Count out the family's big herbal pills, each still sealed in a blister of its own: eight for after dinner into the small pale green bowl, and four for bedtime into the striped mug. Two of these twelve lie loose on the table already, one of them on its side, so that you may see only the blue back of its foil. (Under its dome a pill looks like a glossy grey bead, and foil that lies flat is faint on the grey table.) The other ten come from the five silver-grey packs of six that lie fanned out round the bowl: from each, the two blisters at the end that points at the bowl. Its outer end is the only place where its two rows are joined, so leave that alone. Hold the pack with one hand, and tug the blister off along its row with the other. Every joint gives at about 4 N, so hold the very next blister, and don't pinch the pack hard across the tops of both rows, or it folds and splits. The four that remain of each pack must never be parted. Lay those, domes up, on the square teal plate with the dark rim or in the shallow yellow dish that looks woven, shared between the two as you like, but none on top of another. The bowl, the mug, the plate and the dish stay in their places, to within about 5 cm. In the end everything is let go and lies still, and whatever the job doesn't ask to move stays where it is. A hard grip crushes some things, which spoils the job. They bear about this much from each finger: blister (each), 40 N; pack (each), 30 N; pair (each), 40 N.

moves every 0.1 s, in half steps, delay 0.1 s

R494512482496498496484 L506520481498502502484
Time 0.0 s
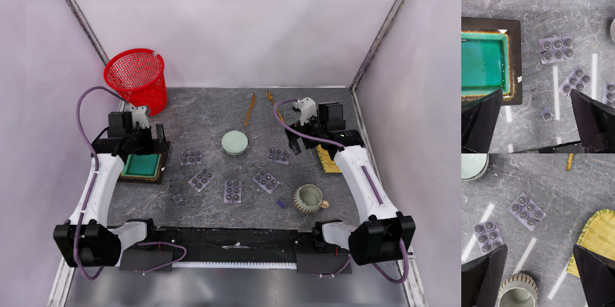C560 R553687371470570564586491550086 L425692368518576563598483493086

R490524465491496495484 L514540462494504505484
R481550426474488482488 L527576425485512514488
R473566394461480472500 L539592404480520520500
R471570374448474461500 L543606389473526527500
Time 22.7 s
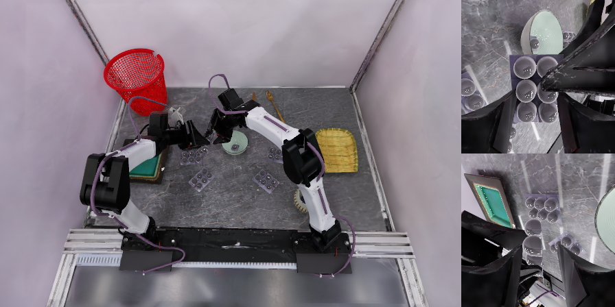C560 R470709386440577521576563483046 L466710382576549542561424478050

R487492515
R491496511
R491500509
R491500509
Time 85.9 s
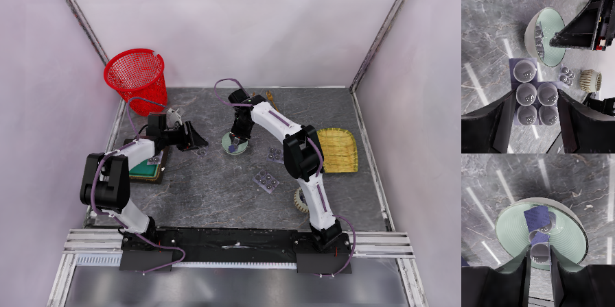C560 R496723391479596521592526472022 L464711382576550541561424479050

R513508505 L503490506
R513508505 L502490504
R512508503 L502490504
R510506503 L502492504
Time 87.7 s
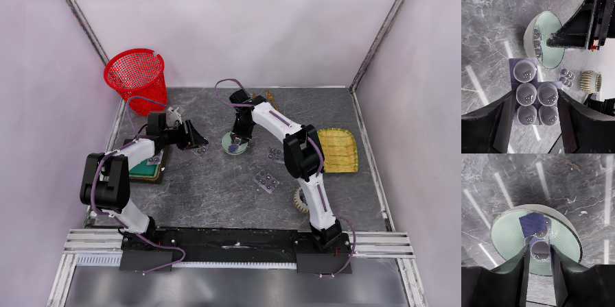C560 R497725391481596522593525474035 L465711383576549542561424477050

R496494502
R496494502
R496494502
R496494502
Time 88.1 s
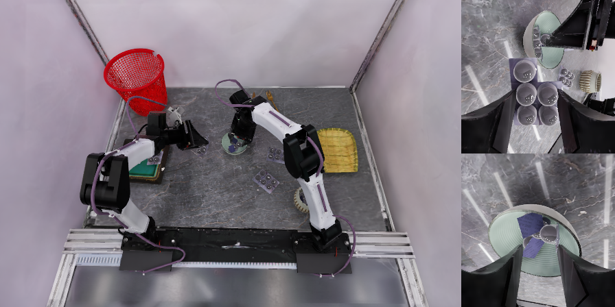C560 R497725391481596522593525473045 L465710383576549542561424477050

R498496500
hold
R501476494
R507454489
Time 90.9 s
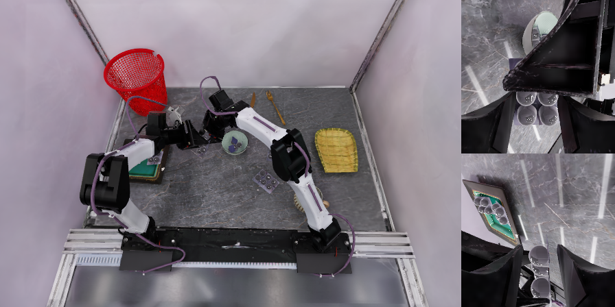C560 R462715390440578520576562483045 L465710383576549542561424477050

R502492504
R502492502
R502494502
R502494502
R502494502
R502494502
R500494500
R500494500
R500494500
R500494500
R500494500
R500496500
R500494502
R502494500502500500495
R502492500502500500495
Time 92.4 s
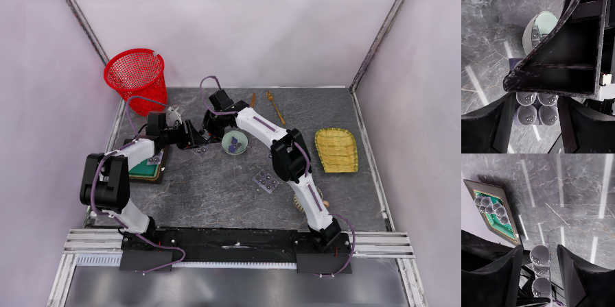C560 R462715390440578520576563483045 L465710383576549542561424477050

R504492500502500500492
R504492500500500500492
R502492500500500500492
R502494498500500500492
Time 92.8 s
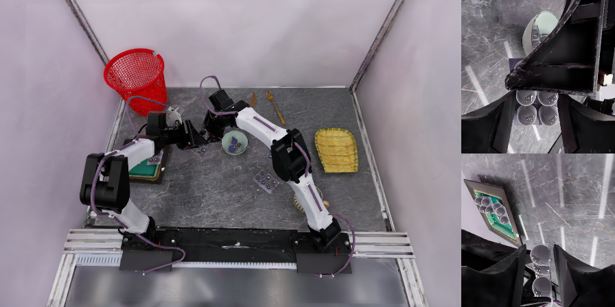C560 R462714390440578520576563483035 L465710383576549542561424477050

R502494498500500500492
R502494498500500500492
R502494498500500500492
R502496498500500500492
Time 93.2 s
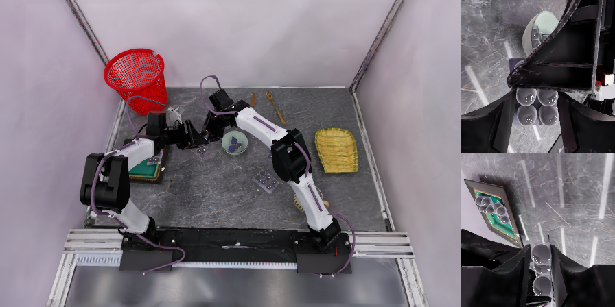C560 R462714390440578520576563483024 L465710383577549542561424477050

R500496500500500500492
R500494500502500502492
R503494506502500502495
R503496512502500502495
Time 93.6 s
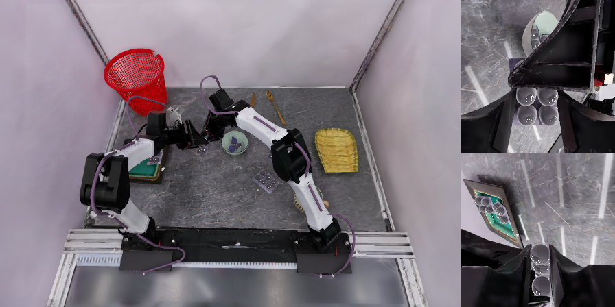C560 R462714390440578519576563483022 L465710383577549542561424477050

R507494525500500502506
R508494537 L500504500
R523492546502498502500 L498504502
R535502553 L496516500494496503500
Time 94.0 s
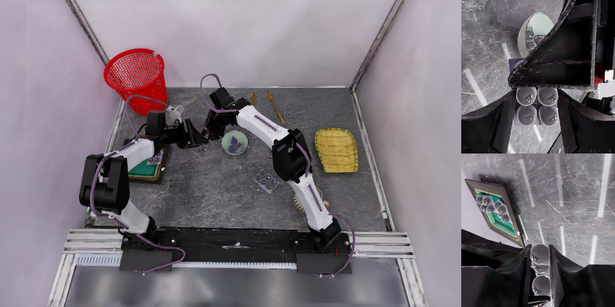C560 R463711390441578519576562483022 L465708383578546543559424473050

R586508532505496493500 L465528489487494507500
R634506517509494485500 L436532482485494512500
R675506483513492473500 L393534478487492527500
R678492446519486468500 L373522476494494539500
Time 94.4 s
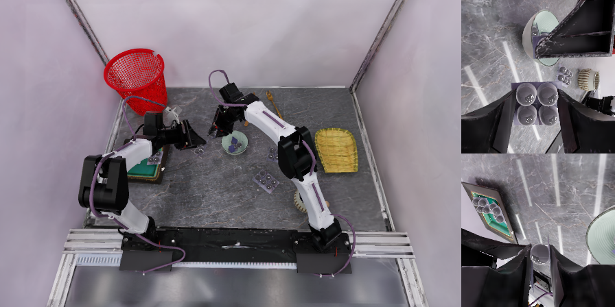C560 R475711393443580519578560483022 L460710382576550542561424479050

R658492416522480462500 L356510468496498557500
R647504403524476457500 L344494471499502572500
R647524399523476451500 L326490471497502589500
R652536396519476446500 L311498463492502599500
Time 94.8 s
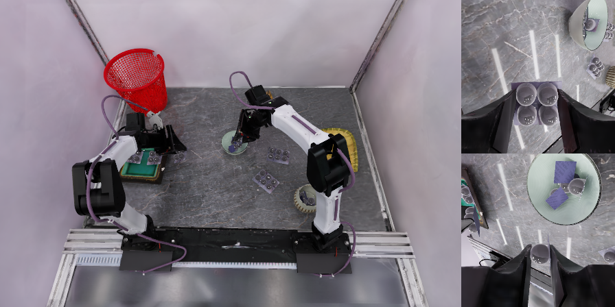C560 R499704378453585523586550494022 L439714378559569542579440488050

R661538402518480442500 L304512453486502600500
R665534401518480442500 L298516452486500598500
R669534397516482442500 L321532462488502580500
R670532393512482442500 L345544473494502563500
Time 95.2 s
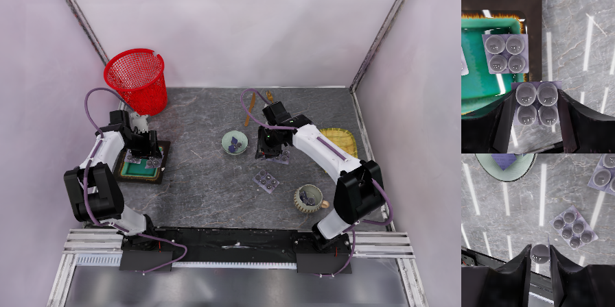C560 R521704361468590531595531507022 L413717371523590536597478492050

R670530393509484445500 L397558490500506542500
R670530391505486449500 L437576496501506526500
R662540391498488458500 L469564511504508516500
R652546394492490465500 L478550522507506511500
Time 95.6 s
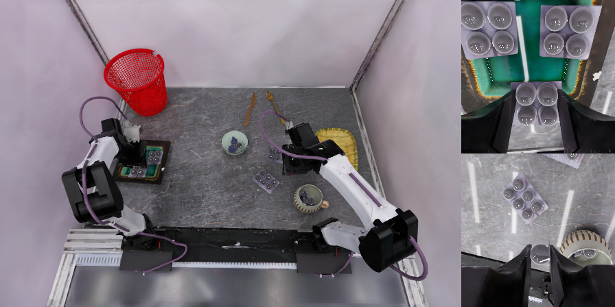C560 R544704344482589541598513514022 L399726366506595531600496493050

R612576418485492473500 L483528528511504509500
R576602440482490478500 L485518528511502509500
R537612464478486484500 L486512523509502507500
R517604484483488490500 L488508519507502505500
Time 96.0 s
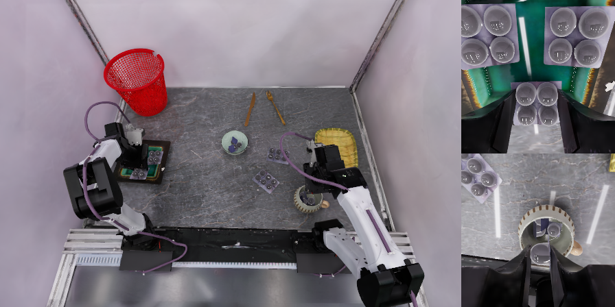C560 R561712332492590542599503513022 L398730367505595532600498491050

R506572503491492495500 L489508515505502506500
R503556512494494497500 L491508513
R503536512494496497500 L491506513
R505528508492498497500 L491508511
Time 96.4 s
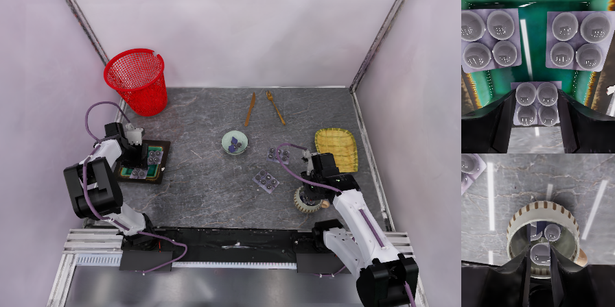C560 R562721331492591540599501516022 L397731367504594533600498491050

R504524502492498497500 L493506509
R506524497489498495500 L495504507
R505524493487498495500 L496500504
R505524493487498495500
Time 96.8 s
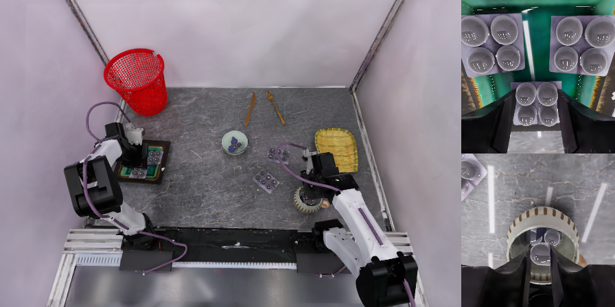C560 R562722332492591541599501516022 L396731369503594534600500490050

R505522493489498495500
R505516493492498497500
R504506498
hold
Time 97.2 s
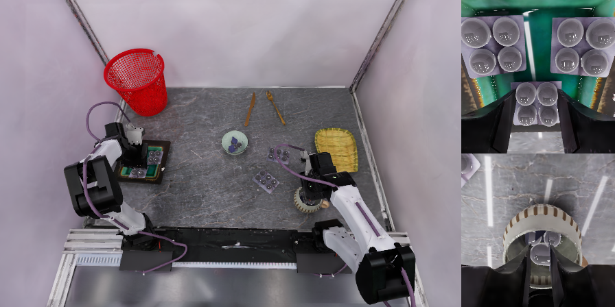C560 R562725331493593536598501518022 L396731369503594535600501490050

hold
hold
hold
R500498500500500500514 L502500498500500498514
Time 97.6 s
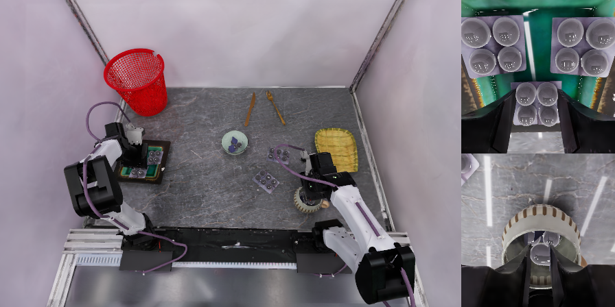C560 R562725331493593536598500518022 L396732369503594535600501490050

R500498500500500500512 L502500500498500498513
R500498500500500500509 L502500500500500498511
hold
R500472500 L502476500
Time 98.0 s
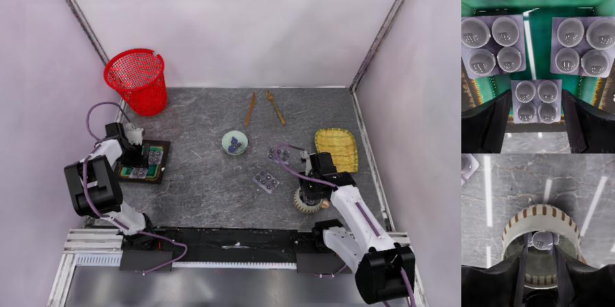C560 R562725331493593536598500518034 L396732369503594534600501490062

R500446500 L502454500
R474408517504490502500 L524412504500500496500
R446384527506482503500 L544372516501498494500
R398420546511456507500 L593370523503496488500
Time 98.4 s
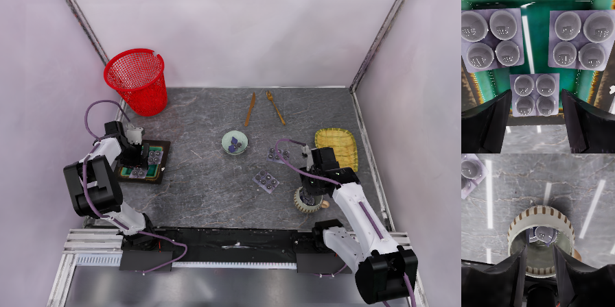C560 R561716334492592539598500520034 L397728368504595532599499490062

R363468558513438509500 L639392518498492480500
R354534563513428511500 L667430505489488471500
R351560579521422514500 L675450503482482466500
R377570577528432517500 L670454511482476462500
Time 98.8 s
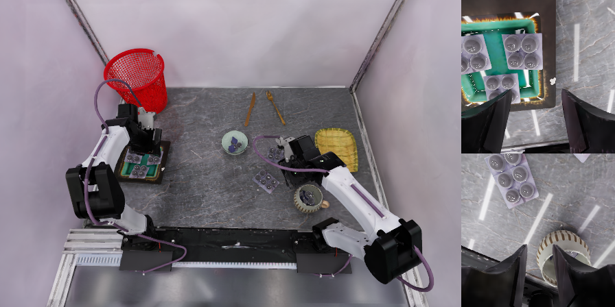C560 R543712342478590537587502549034 L417713373511594533599493486062

R398574564528442519500 L673458519482474458500
R426556546524460516500 L675458519482474456500
R441538536519472514500 L679456520481474454500
R456514526515482511500 L681450522483476453500
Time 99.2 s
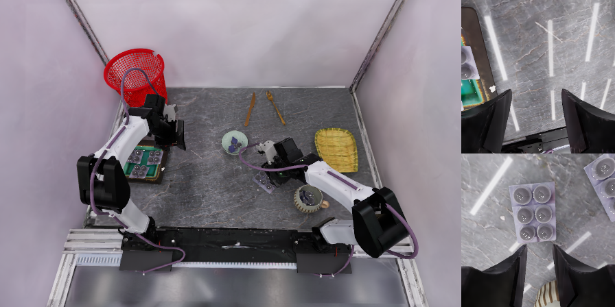C560 R531725349464586536572501569034 L442709377525593527597476493062

R469504515511488509500 L681448524483476451500
R478502504507492505500 L681448526483478453500
R484502498502492504500 L684446530483478453500
R487506493500494504500 L686444536487480455500
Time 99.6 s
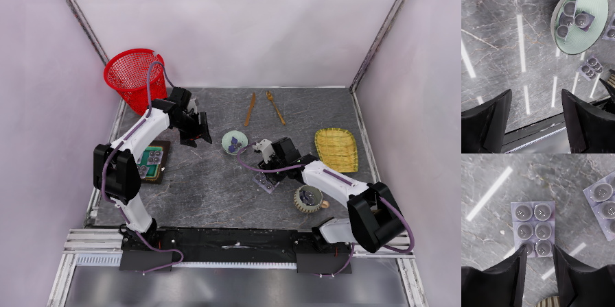C560 R528725353460583539570499572034 L469704379540589522591459502062

R489506491500494502500 L687442538490480457500
R489506491 L668444535492482463500
R491504495 L652444533493484467500
R496500498 L619450528495486474500
